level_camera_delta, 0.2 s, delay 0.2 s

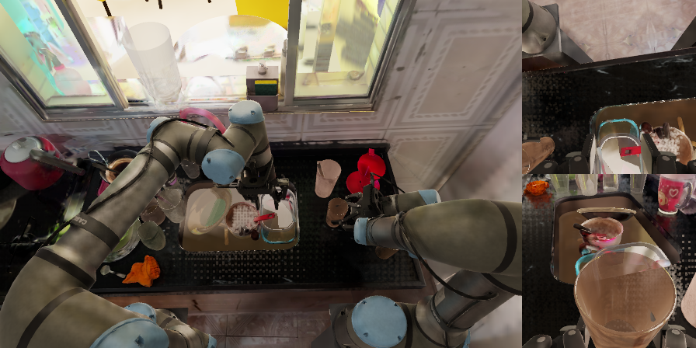R 234 991 478, -79 58 18, 22 0 97, 58. L -1 796 414, 13 96 -26, -98 16 7, 49. Camera 1179, -2 84 55, 100 2 0

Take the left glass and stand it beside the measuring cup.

R499509499500500501460 L500500500500500500499
